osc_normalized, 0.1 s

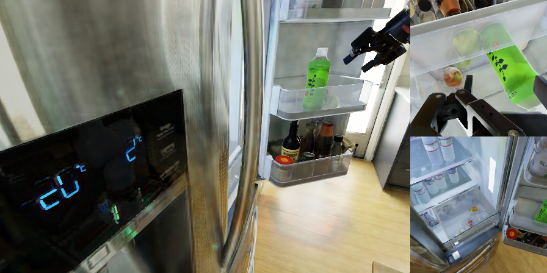R 348 -389 481, 64 -21 -74, 64 68 36, 74. Camera 321 450 581, 52 -74 -42, -82 -57 -3

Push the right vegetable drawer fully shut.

[0.080, 0.145, -0.083, -0.017, 0.091, 0.088, 0.26]
